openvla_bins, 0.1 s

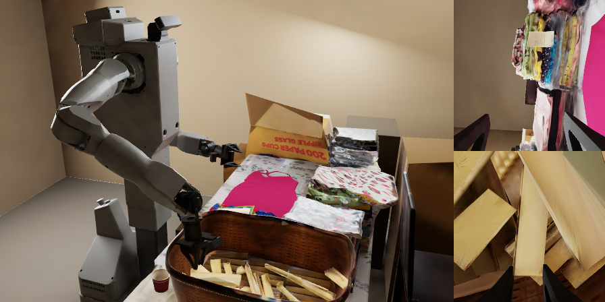R -93 362 1369, 13 98 18, -63 22 -75, 26. L 59 38 2052, 73 25 -64, -8 95 28, 67. Camera 961, 0 -94 -34

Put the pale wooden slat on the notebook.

128 126 128 129 128 128 60 128 128 128 128 128 128 193
